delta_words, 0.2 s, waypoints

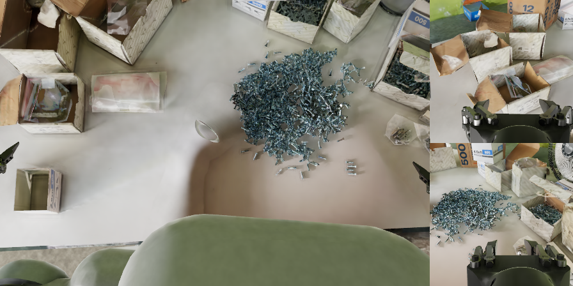R 436 869 158, -33 63 70, 89 -5 46, 50. L -453 876 213, 33 61 72, 90 3 -43, 89. Camera 1021, 0 98 22, 100 0 0

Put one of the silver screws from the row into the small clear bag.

R left 16 down 10 near 5 tipnear 4 ccw 8 tipright 5 close 42
